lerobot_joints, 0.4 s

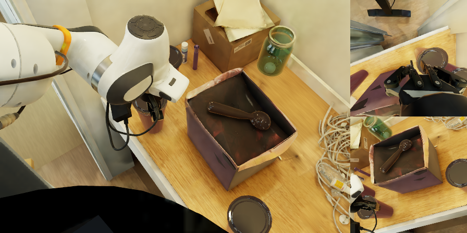R joints 9 14 19 -126 -4 140 30, 495 264 169, 0 4 -100, 0 100 4, 32. Camera 428 -200 958, 13 48 -87, 96 -27 0
{"j1.pos": 8.7, "j2.pos": 13.7, "j3.pos": 18.7, "j4.pos": -125.5, "j5.pos": -3.6, "j6.pos": 139.7, "j7.pos": 30.3, "grip.pos": 36}

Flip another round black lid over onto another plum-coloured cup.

{"j1.pos": 9.0, "j2.pos": 13.7, "j3.pos": 18.5, "j4.pos": -125.4, "j5.pos": -4.1, "j6.pos": 139.2, "j7.pos": 31.2, "grip.pos": 0}
